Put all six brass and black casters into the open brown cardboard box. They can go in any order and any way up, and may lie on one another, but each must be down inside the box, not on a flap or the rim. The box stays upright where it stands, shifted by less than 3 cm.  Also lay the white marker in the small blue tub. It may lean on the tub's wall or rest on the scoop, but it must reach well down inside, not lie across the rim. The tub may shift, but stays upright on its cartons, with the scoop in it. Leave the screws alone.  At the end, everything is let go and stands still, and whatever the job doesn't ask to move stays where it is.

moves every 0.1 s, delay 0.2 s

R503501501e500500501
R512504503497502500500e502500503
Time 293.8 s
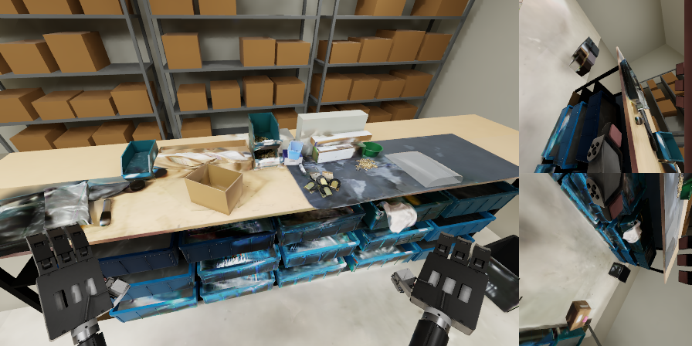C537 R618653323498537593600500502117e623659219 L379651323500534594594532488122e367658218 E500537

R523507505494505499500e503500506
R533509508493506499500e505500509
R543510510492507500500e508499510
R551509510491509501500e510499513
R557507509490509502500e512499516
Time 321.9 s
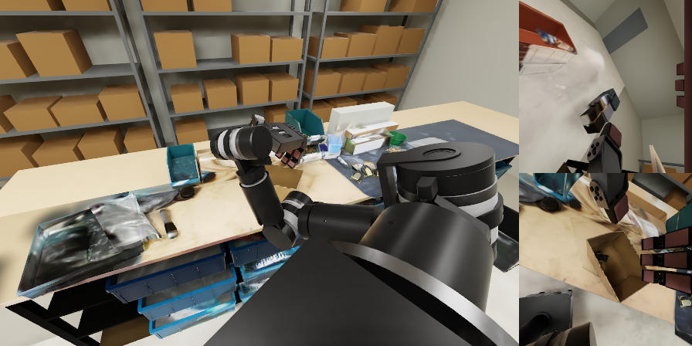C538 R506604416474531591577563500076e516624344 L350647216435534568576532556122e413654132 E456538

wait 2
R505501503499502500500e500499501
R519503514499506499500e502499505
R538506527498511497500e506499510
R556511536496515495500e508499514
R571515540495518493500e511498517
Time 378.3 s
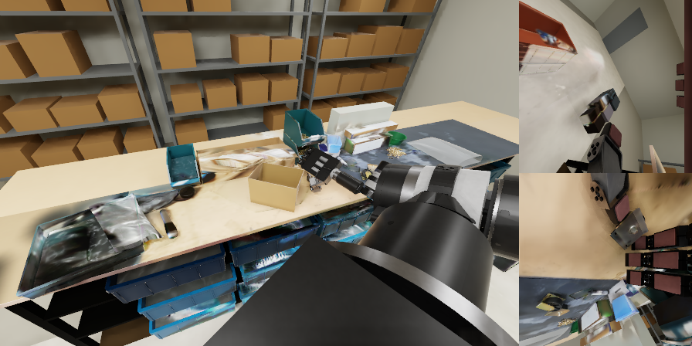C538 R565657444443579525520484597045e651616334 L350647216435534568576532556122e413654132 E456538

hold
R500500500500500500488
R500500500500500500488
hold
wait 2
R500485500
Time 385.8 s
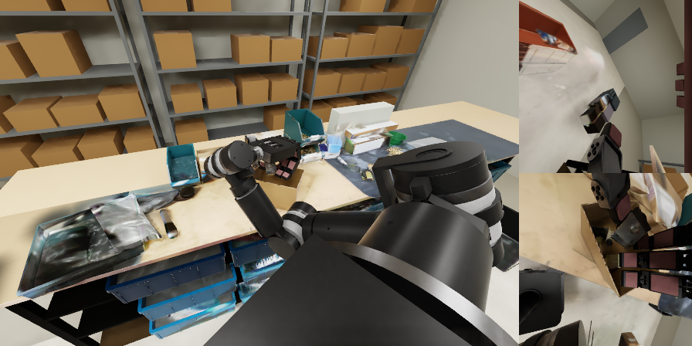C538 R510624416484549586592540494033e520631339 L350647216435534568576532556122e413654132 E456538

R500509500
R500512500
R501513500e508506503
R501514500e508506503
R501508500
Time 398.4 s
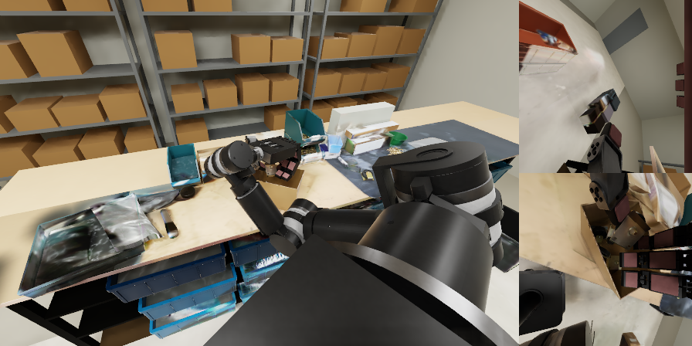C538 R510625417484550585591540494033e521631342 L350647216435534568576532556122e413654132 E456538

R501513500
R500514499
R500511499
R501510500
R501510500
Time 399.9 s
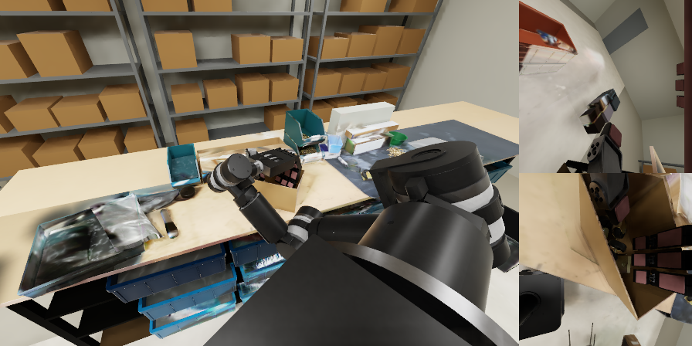C538 R511637417484550585591540494060e525635340 L350647216435534568576532556122e413654132 E456538

R500464500
R501459501
R503459500
R517465500499501497500
R529470501498502495500
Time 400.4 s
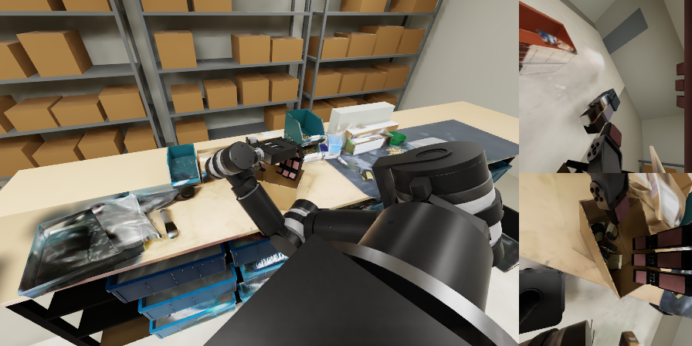C538 R512620416485550585592539493060e521630343 L350647216435534568576532556122e413654132 E456538

R534474501498503495507
R537476500497503494507
R538476500497502494505
R537477501498502495500
R520488501499502497500
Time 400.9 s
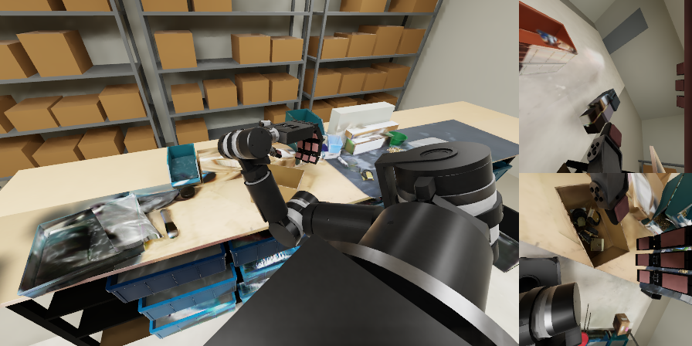C538 R530605416494557582595527488071e521627349 L350647216435534568576532556122e413654132 E456538

R504497500
hold
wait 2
R502502503e501501500
R510507511498499499500e505504500
R521515521495499498500e510508500
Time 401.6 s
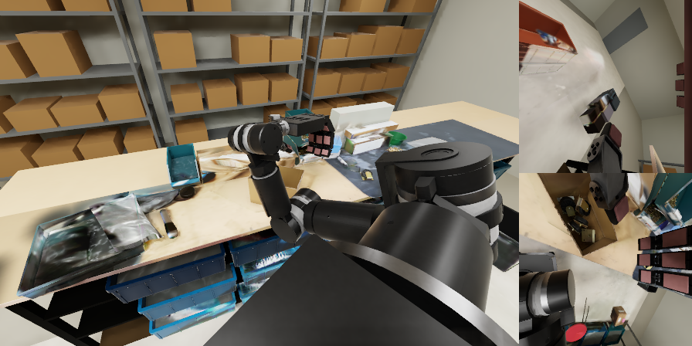C538 R536603417497557582596525486071e523627351 L350647216435534568576532556122e413654132 E456538

R531524529494499498500e515512499
R541531534494498497500e521515499
R551537537494499497500e525517499
R561541538495500498500e528517499
R569543536496500499500e532518498
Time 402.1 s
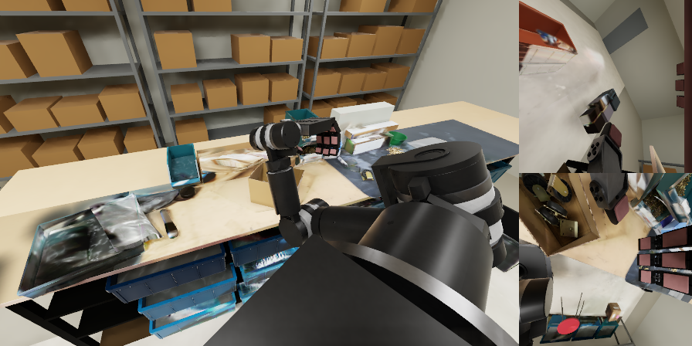C538 R555616434497565576597519487071e532633351 L350647216435534568576532556122e413654132 E456538

R575541531e534517498
R581538526500502499500e535516497
R583533519502503499500e535515496
R580525512503503499500e533512497
R575517507504503499500e531510497
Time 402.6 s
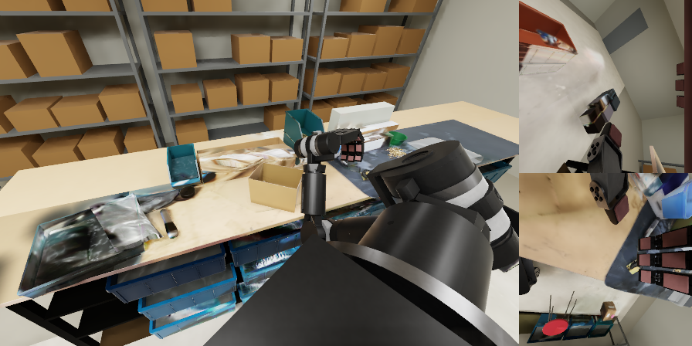C538 R595636451499566575598517486071e548641350 L350647216435534568576532556122e413654132 E456538

R564511502504503499500e526507498
R548506500503503498500e519505498
R527502499e511502499
R510501499e504501500
R502500500
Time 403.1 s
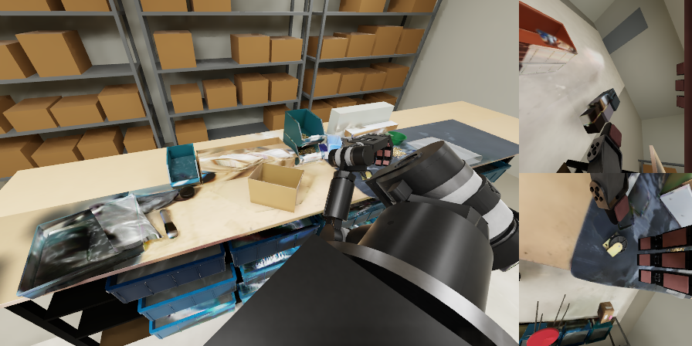C538 R625642453504561579597515483071e560645349 L350647216435534568576532556122e413654132 E456538

hold
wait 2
R502503498495500496500
R505507497489499491500
R505507497487499490500
R505507497487499491500
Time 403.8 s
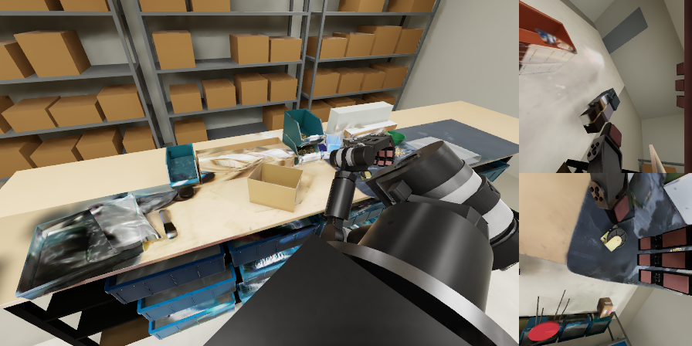C538 R626643452508567574598507483071e562645350 L350647216435534568576532556122e413654132 E456538

R504507498488499491500
R505507497488499490500
R504509498490499492500
R502510499493500495500
R501510499496500497500
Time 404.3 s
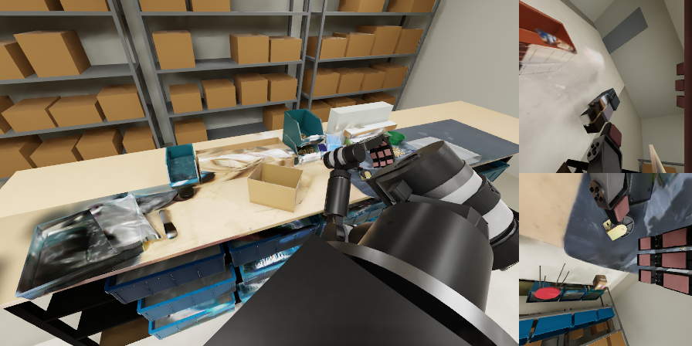C538 R629648451520580557598486485071e563645351 L350647216435534568576532556122e413654132 E456538

R500511500
R500512500
R500512500
R500511500
R500511499
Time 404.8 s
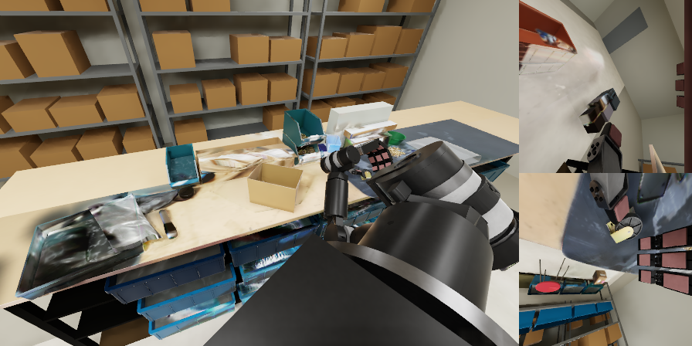C538 R629654451522581554597483485071e564646350 L350647216435534568576532556122e413654132 E456538

R500507499500500500486
R500502500500500500486
hold
hold
hold
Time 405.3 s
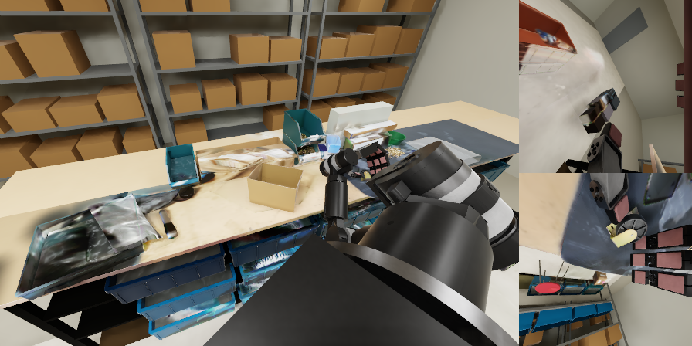C538 R629657450522581554597483485057e565646349 L350647216435534568576532556122e413654132 E456538

hold
hold
R500500500500500500488
R500500500500500500488
hold
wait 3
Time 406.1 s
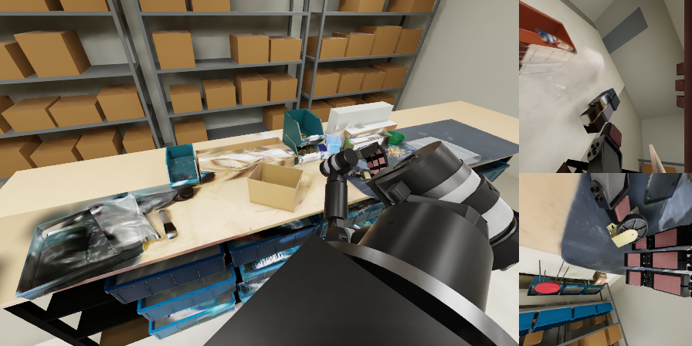C538 R629657450522581554597483485044e565646349 L350647216435534568576532556122e413654132 E456538

hold
R500500500500500500489
R500500500500500500489
hold
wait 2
R499485500
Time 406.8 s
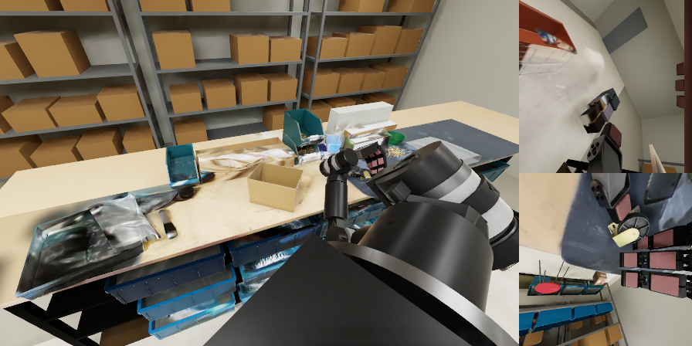C538 R629657450522581554597483485033e564646349 L350647216435534568576532556122e413654132 E456538

R499470500
R489466498503500503500
R478466495505500505500
R466469491506499507500
R457471489508499509500
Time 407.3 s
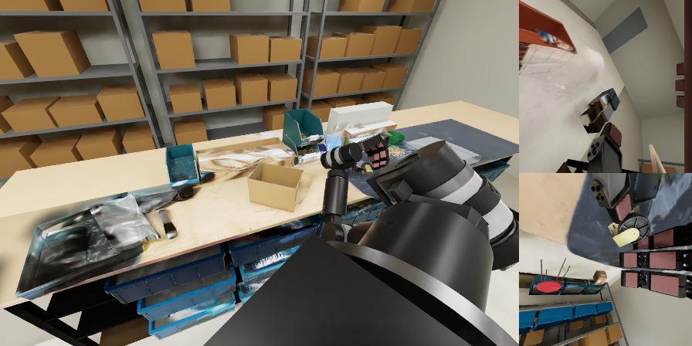C538 R624643449520580556598486485033e559644351 L350647216435534568576532556122e413654132 E456538

R454472488508499509500
R454471488508499509500
R455471489508500509500
R454471488508499509500
R454471488508499509500
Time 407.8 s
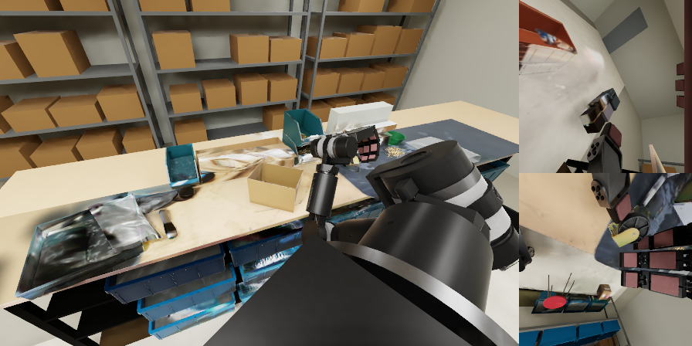C538 R601627442506574567599505485033e542639349 L350647216435534568576532556122e413654132 E456538

R454472488508499509500
R454471488508499509500
R453471488508499509500
R454471488508499509500
R455471488508499509500
